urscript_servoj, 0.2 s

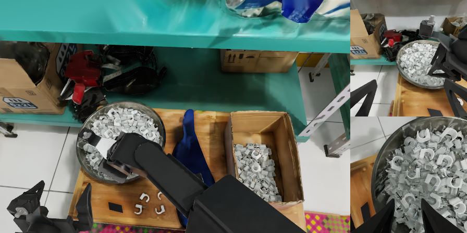R joints -62 -9 84 -38 -59 19 47, 532 167 76, 17 42 -89, 93 -37 1, 39. L joints -3 -6 2 113 5 1 -42, 437 238 165, 93 2 -38, 2 -100 -1, 99. Camera 340 -21 711, 46 6 -89, 8 -100 -3
servoj([-1.0854, -0.1497, 1.4725, -0.6615, -1.0369, 0.3255, 0.8143]) # right
rq_move(155) # right
servoj([-0.0478, -0.0984, 0.0318, 1.9710, 0.0872, 0.0189, -0.7399]) # left
rq_move(1) # left

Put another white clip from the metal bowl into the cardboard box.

servoj([-1.0729, -0.1548, 1.4791, -0.6484, -1.0299, 0.3265, 0.7985]) # right
rq_move(152) # right
